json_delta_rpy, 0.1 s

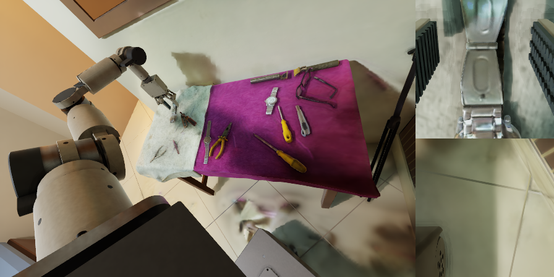R 335 -337 -271, 34 -2 -94, -1 -100 2, 76. L 456 800 27, 1 0 -100, 67 -75 1, 41. Base. Head 49 69. Camera 327 41 579, 12 62 -77, 62 -65 -43

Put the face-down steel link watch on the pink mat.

{"left": {"position": {"x": -0.1, "y": 0.0, "z": -1.2}, "grip": 0.00}}
